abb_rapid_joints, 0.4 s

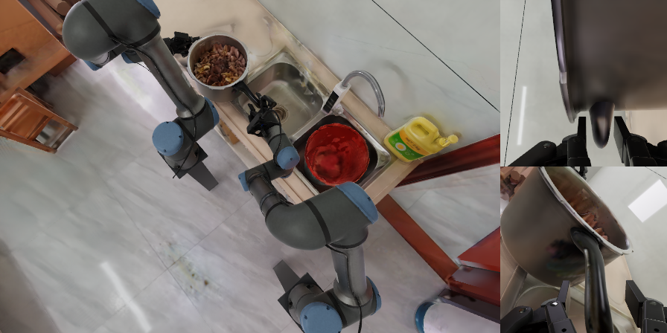R joints -16 -135 -101 41 90 -48, 357 329 878, 28 92 -27, 71 -1 71, 52. L joints 1 -117 -116 -127 30 -91, 360 706 854, 87 -48 0, 0 0 -100, 27. Camera 27 -29 1819, 14 17 -97, 76 -65 0
T_ROB_R: MoveAbsJ [-16.1,-135.5,-101.3,41.2,89.8,-48.1], vmax, fine, tool0;
T_ROB_R: g_MoveTo 52.4;
T_ROB_L: MoveAbsJ [1.1,-116.7,-115.7,-127.4,30.1,-91.0], vmax, fine, tool0;
T_ROB_L: g_MoveTo 27.3;

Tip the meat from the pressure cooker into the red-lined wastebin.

T_ROB_R: MoveAbsJ [-16.1,-135.7,-101.1,41.1,89.8,-48.0], vmax, fine, tool0;
T_ROB_L: MoveAbsJ [0.9,-116.7,-115.7,-127.4,30.0,-91.0], vmax, fine, tool0;
T_ROB_L: g_MoveTo 27.9;
